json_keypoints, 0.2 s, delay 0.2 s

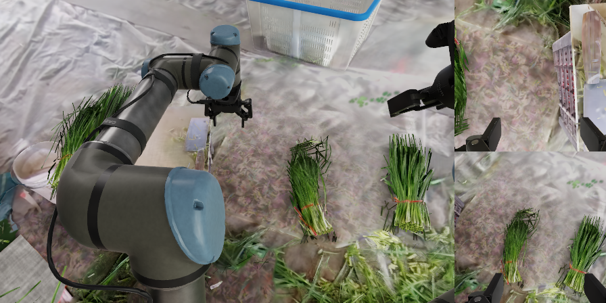R 383 -364 604, 48 -1 -88, -1 -100 1, 88. L 641 11 360, -7 10 -99, 20 98 8, 87. Camera 16 8 1046, 60 2 -80, -11 -99 -11
{"right": {"points": [325.0, -362.3, 709.0, 383.1, -310.1, 603.1, 382.0, -417.7, 604.2]}, "left": {"points": [649.2, -0.8, 478.9, 651.7, 63.2, 364.2, 630.4, -41.2, 355.3]}}

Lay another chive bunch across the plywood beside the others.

{"left": {"points": [610.0, -100.1, 424.2, 615.7, -39.1, 307.9, 592.9, -144.0, 301.5]}}
